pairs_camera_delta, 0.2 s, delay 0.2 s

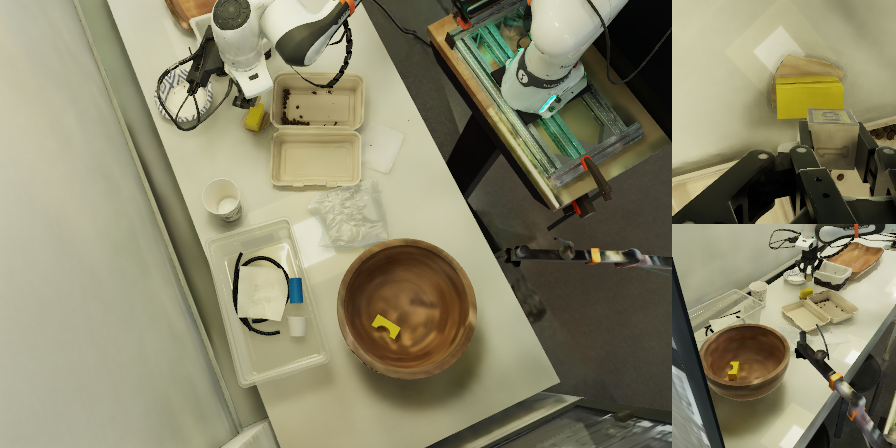R -201 -305 1283, -4 22 98, 32 -92 22, 30. Camera 1296, 0 -25 -97

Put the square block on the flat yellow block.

position x=+1 y=+5 z=+3 rotation rx=-1.9 ry=+2.3 rz=-1.9 grip=-30
